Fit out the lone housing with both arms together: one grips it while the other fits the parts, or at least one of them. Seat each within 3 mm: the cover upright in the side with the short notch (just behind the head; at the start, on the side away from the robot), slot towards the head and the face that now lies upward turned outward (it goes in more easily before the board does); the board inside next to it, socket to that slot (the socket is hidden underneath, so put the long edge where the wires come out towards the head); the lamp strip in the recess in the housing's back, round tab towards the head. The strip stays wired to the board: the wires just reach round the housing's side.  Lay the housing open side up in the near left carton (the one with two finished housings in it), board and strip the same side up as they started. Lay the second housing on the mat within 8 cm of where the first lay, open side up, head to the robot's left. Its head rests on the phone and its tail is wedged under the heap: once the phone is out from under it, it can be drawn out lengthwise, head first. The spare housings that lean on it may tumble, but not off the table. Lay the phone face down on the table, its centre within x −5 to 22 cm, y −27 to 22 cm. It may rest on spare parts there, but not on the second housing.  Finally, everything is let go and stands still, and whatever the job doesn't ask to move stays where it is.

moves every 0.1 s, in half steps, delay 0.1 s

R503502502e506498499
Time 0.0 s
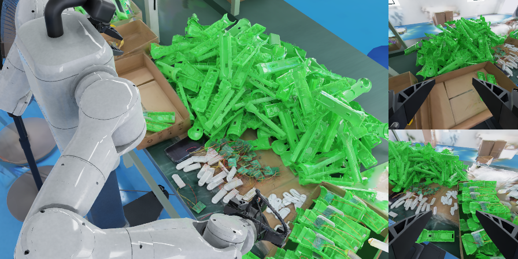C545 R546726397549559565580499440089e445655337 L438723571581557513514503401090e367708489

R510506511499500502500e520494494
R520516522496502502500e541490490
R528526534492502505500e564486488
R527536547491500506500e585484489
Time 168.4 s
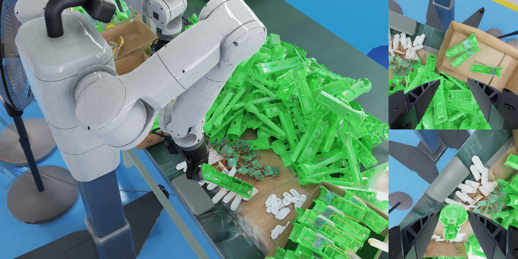C545 R511752451524597509529484594053e520616433 L482729533500600500422500562068e413638564

R524506461494540491490e500508507
R521504459492538490490e502510508
R516502458491536492490e500508507
R515500460491532492490e500506507
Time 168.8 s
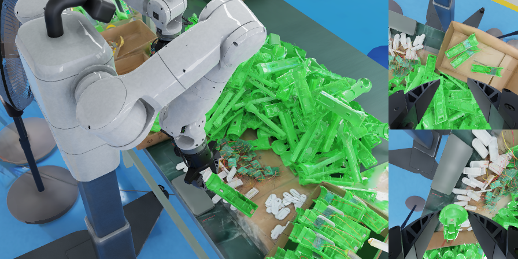C545 R515752442530595496555486583053e520617434 L482729533500600500422500562068e413638564

R515500460491530492490e501506506
R513498461491528492490e501506506
R511498464493526493490e500506504
R507498466493522493490e500506504
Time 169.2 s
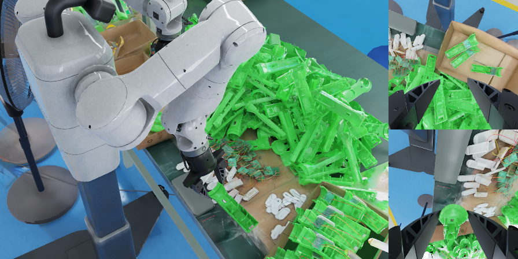C545 R517752434533593483571488570053e520618435 L482729533500600500422500562068e413638564

R506498471493520493490e501506506
R503496476494516494490e500504504
R503496483496512495490e500502504
R502498485495508497490e501502503
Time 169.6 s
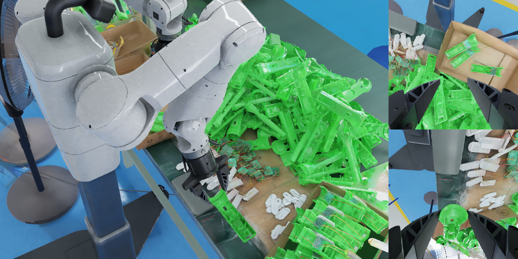C545 R518751428534591475579487560053e520619436 L482729533500600500422500562068e413638564

R501500491497506498490e501502503
Re500502500
hold
hold
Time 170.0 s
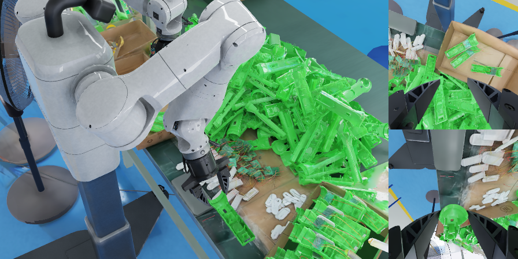C545 R518751426534590472581487558053e520619436 L482729533500600500422500562068e413638564

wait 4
R500512500
R500524500
R500530500
R501530498
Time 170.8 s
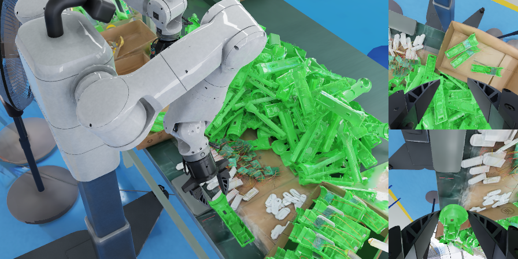C545 R518754427534590472581487557053e521622437 L482729533500600500422500562068e413638564

R501530498e497526524
R499530497e496526526
R501530498
R501524498
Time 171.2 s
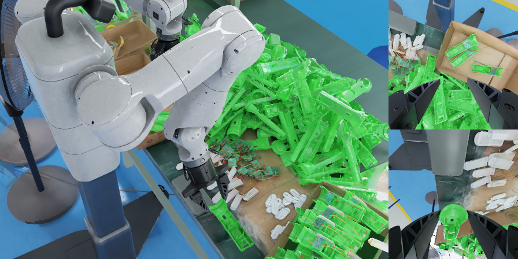C545 R518760427534590472581487557053e521628441 L482729533500600500422500562068e413638564

R501524498
R503526499
R501526498
R500524500
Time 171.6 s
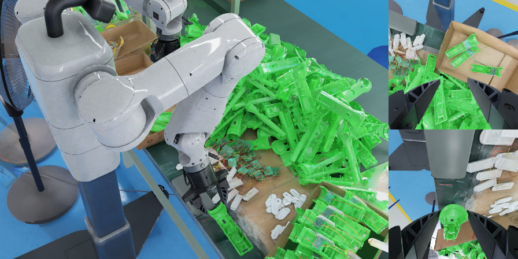C545 R518765427534590472581487557053e522633442 L482729533500600500422500562068e413638564

R500522500
R500520500500498500490
R503518499
R501516498
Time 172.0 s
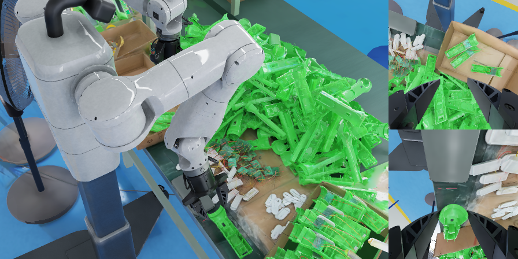C545 R518769427534590472581487558053e522637443 L482729533500600500422500562068e413638564

R503514499
R500512500
R500512500
R500510500
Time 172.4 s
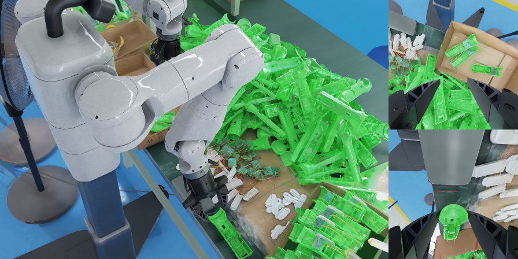C545 R518772427534590472581487558053e522640444 L482729533500600500422500562068e413638564

R503510499
R502510501
R500510500
R500508500
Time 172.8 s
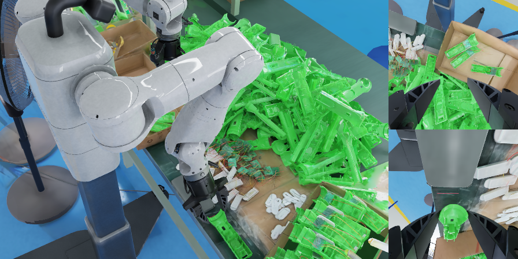C545 R518774427534590472581487558053e523642444 L482729533500600500422500562068e413638564

R501508498
R501510498
R500510500
R502510501
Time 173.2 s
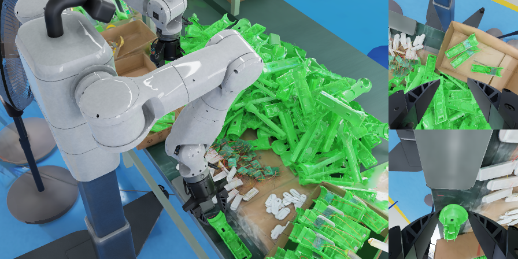C545 R518776426534590472581487558053e523644445 L482729533500600500422500562068e413638564

R502508501
R500506500
R500504500
hold
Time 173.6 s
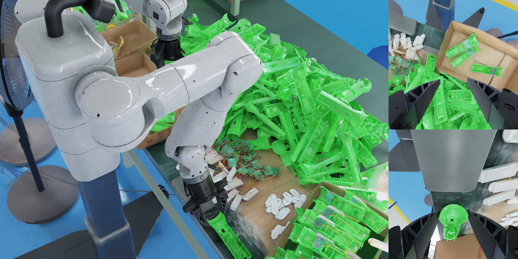C545 R518777427534590472581487558053e522645445 L482729533500600500422500562068e413638564

hold
hold
R501500498499500502516
R501500498499500502516
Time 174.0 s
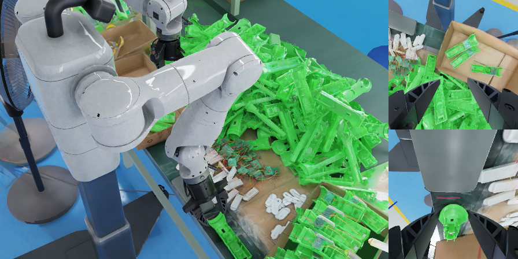C545 R518777427534590472581488558054e522645445 L482729533500600500422500562068e413638564

R502500501500500500513
hold
hold
hold
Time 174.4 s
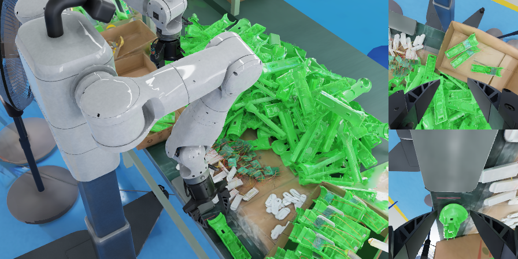C545 R518777427534590472581488558067e522644445 L482729533500600500422500562068e413638564

hold
R498466503
R494430506
R491416511502500501507
R487418513502500501507
R486418515500500500510
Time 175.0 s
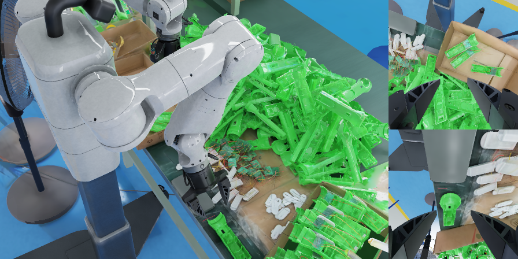C545 R518764428534590472581487558071e521633443 L482729533500600500422500562068e413638564

R486418515500500500507
R492452509
R496484502e490480501
R495500497e494496506
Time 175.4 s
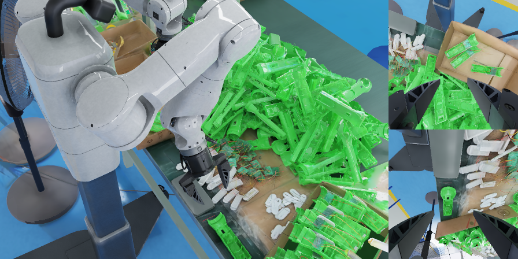C545 R516752431534590473581487558079e518620441 L482729533500600500422500562068e413638564

hold
hold
hold
hold
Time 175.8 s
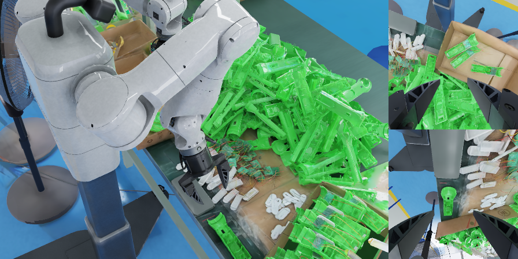C545 R516752431534590472581487558079e518620441 L482729533500600500422500562068e413638564

hold
hold
hold
hold
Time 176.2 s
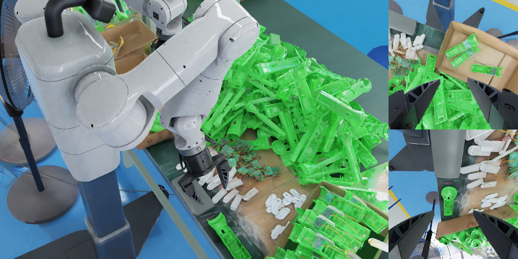C545 R516752431534590472581487558079e518620441 L482729533500600500422500562068e413638564

hold
hold
hold
hold
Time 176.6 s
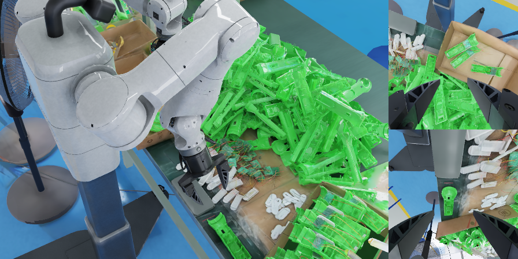C545 R516752431534590472581487558079e518620441 L482729533500600500422500562068e413638564

hold
hold
hold
hold
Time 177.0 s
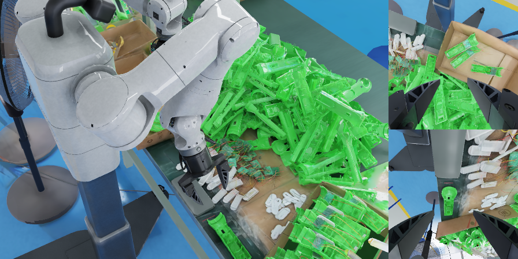C545 R516752431534590472581487558079e518620441 L482729533500600500422500562068e413638564

done
